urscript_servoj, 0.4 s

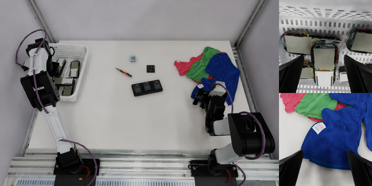R joints 2 87 12 55 9 7, 349 -311 52, 94 -11 -31, -13 -99 -6, 84. L joints 20 137 124 -70 -19 -68, 443 496 55, -1 34 -94, 100 -1 -1, 76. Camera -171 11 964, 50 2 -86, 1 -100 -1
servoj([0.0391, 1.5113, 0.2155, 0.9680, 0.1523, 0.1207]) # right
rq_move(0) # right
servoj([0.3498, 2.3962, 2.1567, -1.2229, -0.3333, -1.1848]) # left
rq_move(26) # left

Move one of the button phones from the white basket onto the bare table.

servoj([0.3496, 2.4025, 2.1446, -1.2165, -0.3335, -1.1832]) # left
rq_move(24) # left
